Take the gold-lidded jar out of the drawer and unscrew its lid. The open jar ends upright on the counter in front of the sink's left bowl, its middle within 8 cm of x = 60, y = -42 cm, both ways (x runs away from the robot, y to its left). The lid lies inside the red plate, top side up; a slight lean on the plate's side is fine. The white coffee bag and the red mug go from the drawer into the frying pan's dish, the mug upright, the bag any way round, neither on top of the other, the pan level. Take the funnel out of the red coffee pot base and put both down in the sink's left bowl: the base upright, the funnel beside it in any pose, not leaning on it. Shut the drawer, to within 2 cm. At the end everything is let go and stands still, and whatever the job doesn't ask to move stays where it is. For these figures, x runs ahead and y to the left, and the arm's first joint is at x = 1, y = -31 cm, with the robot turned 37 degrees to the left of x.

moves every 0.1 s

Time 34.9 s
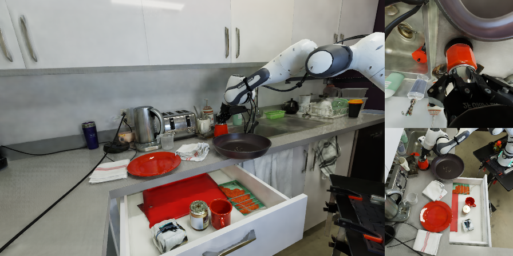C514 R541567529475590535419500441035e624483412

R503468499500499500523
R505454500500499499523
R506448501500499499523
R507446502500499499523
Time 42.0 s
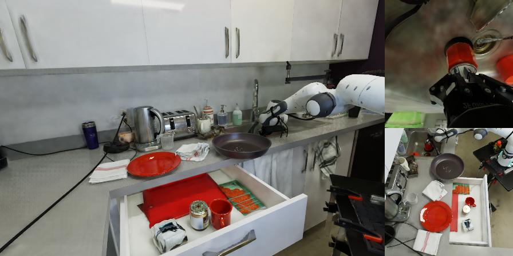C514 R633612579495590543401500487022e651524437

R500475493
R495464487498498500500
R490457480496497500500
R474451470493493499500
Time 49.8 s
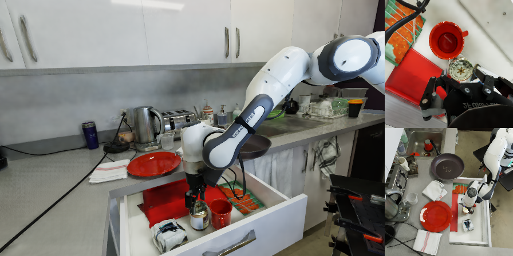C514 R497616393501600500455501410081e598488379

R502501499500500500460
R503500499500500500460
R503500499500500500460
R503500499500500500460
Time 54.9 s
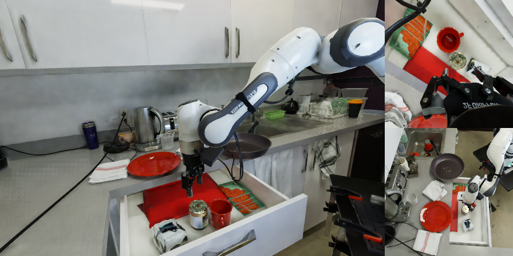C514 R495599395501600501455501411085e602481377

R494539500499499502507
R494539500
R495538501
R496537501
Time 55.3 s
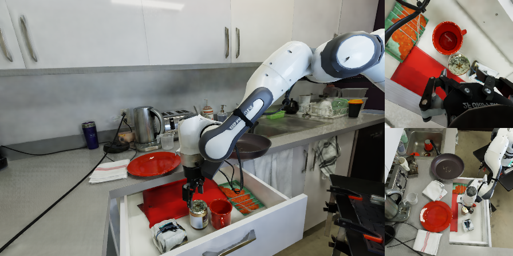C514 R495611394501600500455501411089e598487378

R496525501
R495513501
R495503501
R495498501
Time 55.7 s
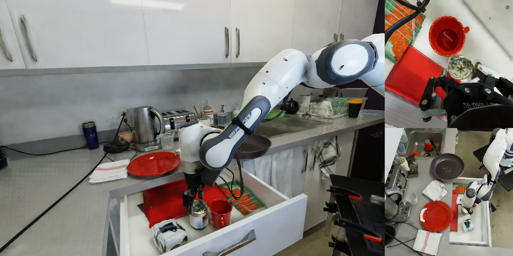C514 R495616394501600500455501411089e596490378

R497498501
R498499501
hold
hold
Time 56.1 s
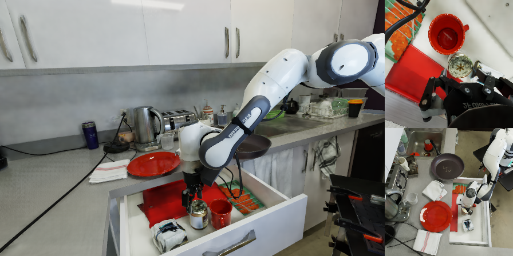C514 R494616395500600500455500411089e596490378

R501500500500499501460
R502501499500499500460
R502501499500500500460
R503501499500500500460
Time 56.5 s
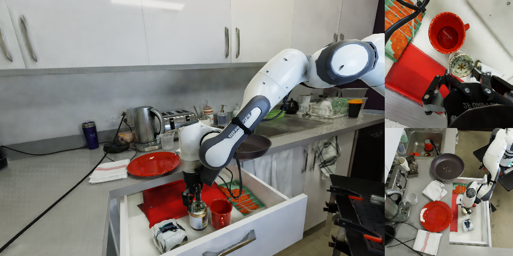C514 R493615395499600501456500410070e596490378

R503502498500500500460
R503502499500500500460
R503502499500500500460
R503502499
R503502499
R503502499
R503502499
R503502499
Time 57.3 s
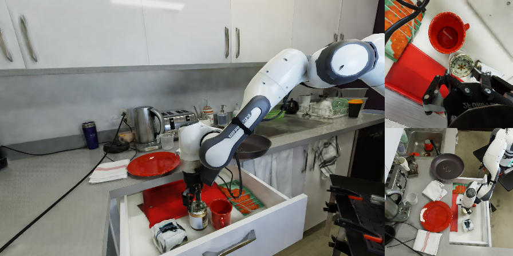C514 R493615395499600501456500410070e596490378

R503501499500500500516
R503501499500500500516
R506502497499500499516
R508502496499500498509
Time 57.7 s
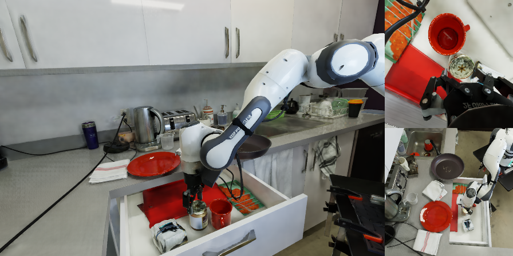C514 R495617394500600500456500410085e596490378

R509500496
R509498496
R506496497
R504494498
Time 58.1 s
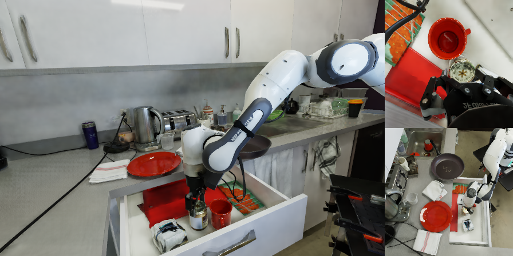C514 R497619393501600500456500410085e597490378

R502492499
R501491499
R501491499
R501492499
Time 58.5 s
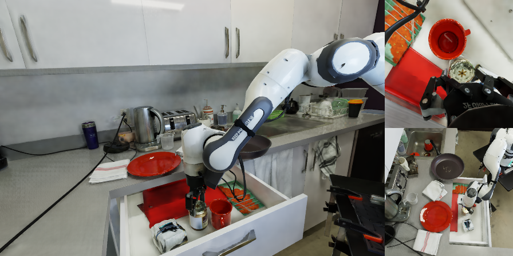C514 R497617393500600500456500410085e597489378

R501495499500501500460
R501498499500501499460
R501500499500501499460
R501502499500501499460
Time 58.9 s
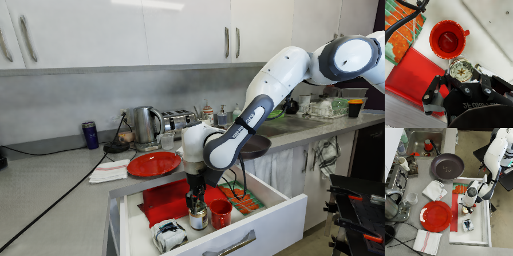C514 R497616393500600500456500410070e597488378

R501502499499501499460
R501502499499501499460
R501502499499501499460
R501502499
R501502499
R501502499
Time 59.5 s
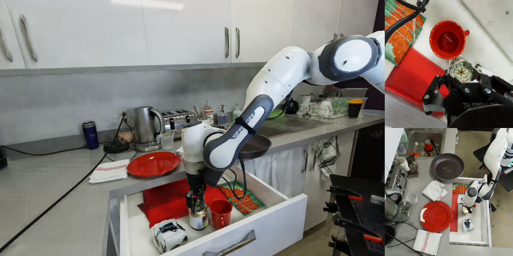C514 R497616393500600500456500410070e597488378

R501502499
R500502499
R500502499
R500502500
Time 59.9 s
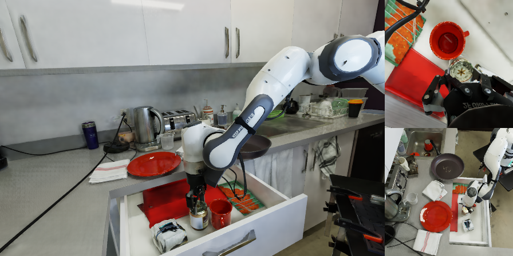C514 R497616393501600500456500410070e597488378

R499502500
R499502500
R498490500
R497477500
R495459500
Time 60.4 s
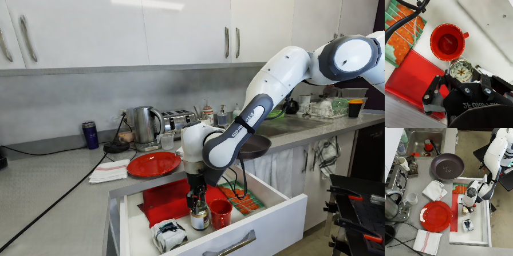C514 R498616393503600499455500411070e598487378

R492440500
R492419504501501502490
R494405508501502503490
R500400515502506503490
